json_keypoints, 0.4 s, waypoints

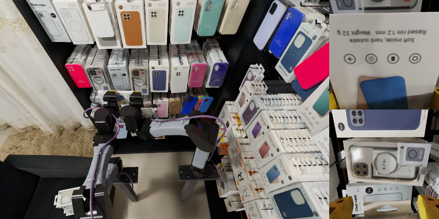R 300 88 570, 99 -10 -6, -6 -1 -100, 63. L 302 209 567, 100 -5 -1, 1 0 100, 88. Camera -245 -3 1192, 60 -5 -80, -5 -100 2
{"right": {"points": [181.0, 99.4, 576.6, 302.7, 87.8, 611.0, 297.8, 87.4, 528.2]}, "left": {"points": [182.6, 214.4, 568.5, 303.2, 208.6, 620.5, 301.7, 208.8, 513.0]}}

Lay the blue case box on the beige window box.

{"right": {"points": [166.3, -3.1, 631.3, 290.0, -25.4, 652.3, 267.3, -57.3, 575.6]}, "left": {"points": [188.0, 300.1, 547.0, 314.9, 321.3, 570.3, 288.0, 337.6, 471.6]}}
